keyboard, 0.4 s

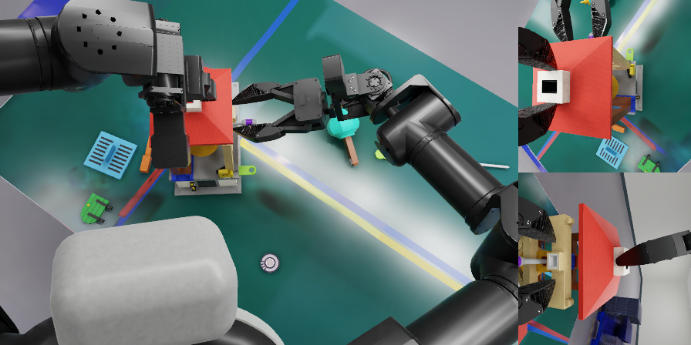R -43 860 371, -97 26 -4, -4 0 100, 49. L -120 775 368, -1 97 25, -100 0 -4, 42. Camera 1114, 0 96 29, 100 0 0

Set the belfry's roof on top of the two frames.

R> a4 L> s1 x42
